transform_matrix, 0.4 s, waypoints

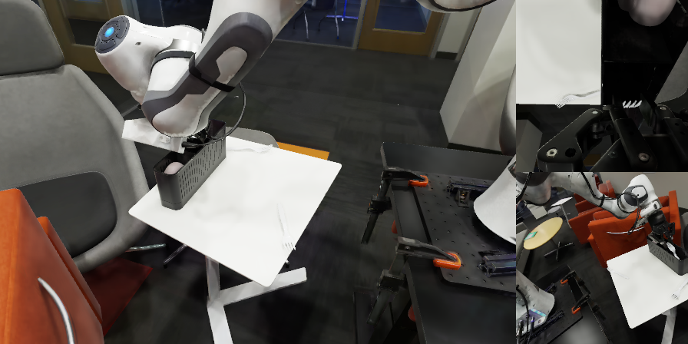R 669 -156 120, -12 -54 -83, 98 -20 -1, 27. Camera 403 480 532, 13 -78 -61, -98 -18 2
matrix: 0.165 0.979 -0.120 0.669 0.818 -0.204 -0.538 -0.156 -0.551 -0.009 -0.834 0.120; gripper: 0.027

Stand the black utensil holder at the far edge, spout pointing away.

matrix: 0.176 0.978 -0.115 0.670 0.823 -0.210 -0.528 -0.154 -0.541 -0.002 -0.841 0.117; gripper: 0.000
